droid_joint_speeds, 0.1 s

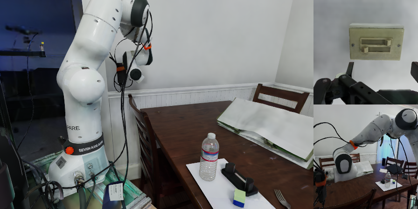R joints -8 26 47 -115 145 138 -83, 577 509 368, 51 86 -1, 1 1 100, 88. Camera -198 -549 497, 68 67 -30, 70 -71 0

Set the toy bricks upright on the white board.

[0.01, -0.01, -0.01, 0.00, 0.01, 0.00, 0.00, 0.00]
